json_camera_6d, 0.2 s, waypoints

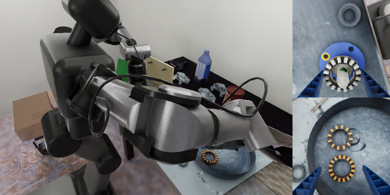R 265 200 701, -2 45 89, 100 -2 4, 75. L -41 36 939, 4 89 45, -98 13 -18, 63. Camera 659, 0 -79 -62
{"right": {"position": [0.265, 0.200, 0.701], "rotation": [-0.036, -0.891, 0.452, 0.999, -0.022, 0.036], "gripper": 0.075}, "left": {"position": [-0.041, 0.036, 0.939], "rotation": [0.216, 0.428, -0.878, -0.976, 0.133, -0.175], "gripper": 0.063}}

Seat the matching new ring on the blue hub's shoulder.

{"right": {"position": [0.265, 0.201, 0.701], "rotation": [-0.034, -0.891, 0.452, 0.999, -0.021, 0.036], "gripper": 0.076}, "left": {"position": [-0.041, 0.036, 0.939], "rotation": [0.215, 0.428, -0.878, -0.976, 0.132, -0.175], "gripper": 0.053}}
